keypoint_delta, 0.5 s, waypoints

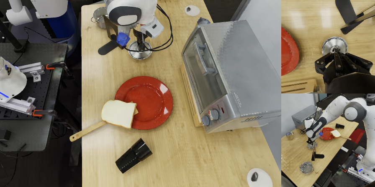R -1 701 598, -6 99 12, -7 -12 99, 3. Camera 747, 0 90 44, 100 0 0

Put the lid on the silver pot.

R462449628496499487475500470
